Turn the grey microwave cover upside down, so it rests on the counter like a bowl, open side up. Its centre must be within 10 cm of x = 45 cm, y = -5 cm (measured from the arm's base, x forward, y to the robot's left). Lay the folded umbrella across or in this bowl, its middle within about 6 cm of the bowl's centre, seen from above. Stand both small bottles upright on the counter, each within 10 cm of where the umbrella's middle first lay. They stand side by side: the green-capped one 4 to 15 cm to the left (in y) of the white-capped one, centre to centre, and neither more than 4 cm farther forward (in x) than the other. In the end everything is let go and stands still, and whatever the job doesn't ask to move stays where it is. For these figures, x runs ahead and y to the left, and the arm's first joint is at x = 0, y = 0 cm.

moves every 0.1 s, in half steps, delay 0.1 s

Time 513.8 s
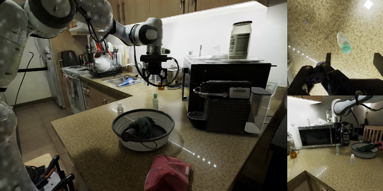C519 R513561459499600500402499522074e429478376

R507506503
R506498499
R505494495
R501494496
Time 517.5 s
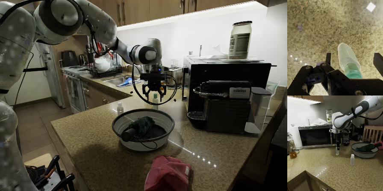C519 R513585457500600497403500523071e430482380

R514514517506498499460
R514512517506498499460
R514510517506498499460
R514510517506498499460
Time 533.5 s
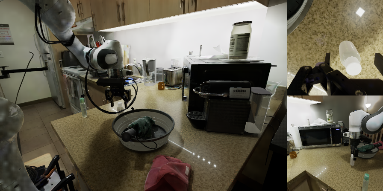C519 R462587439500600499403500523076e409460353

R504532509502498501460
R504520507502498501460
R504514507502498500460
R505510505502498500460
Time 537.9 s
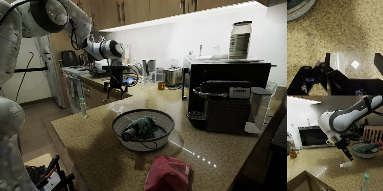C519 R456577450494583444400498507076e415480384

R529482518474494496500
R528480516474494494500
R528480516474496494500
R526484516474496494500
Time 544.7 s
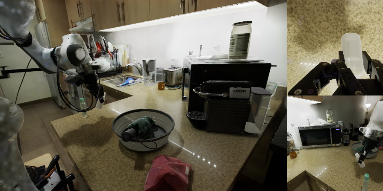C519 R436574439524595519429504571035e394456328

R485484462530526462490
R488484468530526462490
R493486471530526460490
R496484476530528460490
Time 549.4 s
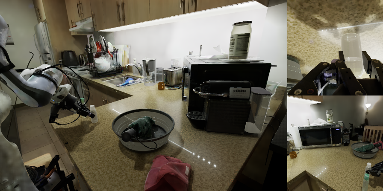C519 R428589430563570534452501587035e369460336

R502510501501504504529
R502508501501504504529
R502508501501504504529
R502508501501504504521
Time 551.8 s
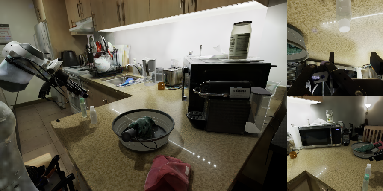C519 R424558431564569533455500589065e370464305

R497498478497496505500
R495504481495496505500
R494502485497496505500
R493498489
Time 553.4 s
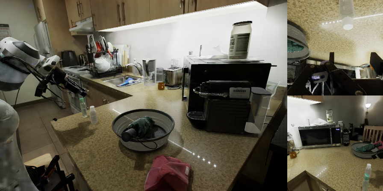C519 R424557428562571533453500588065e370466298

hold
hold
hold
hold
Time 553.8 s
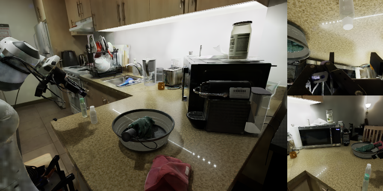C519 R424557428562571533453500588065e370466298

hold
hold
hold
hold
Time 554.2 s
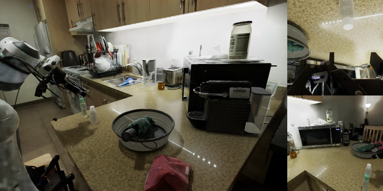C519 R424557428562571533453500588065e370466298

done
